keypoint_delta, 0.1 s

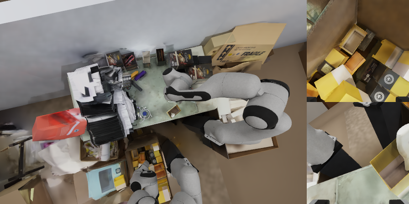R 209 973 103, 43 72 -54, -88 46 -9, 57. L -104 1160 -460, 0 100 -1, 64 0 77, 74. Camera 1137, 1 100 9, 100 -1 0

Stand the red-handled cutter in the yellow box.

R538491491493527522485531556 L500500500497500496503500503
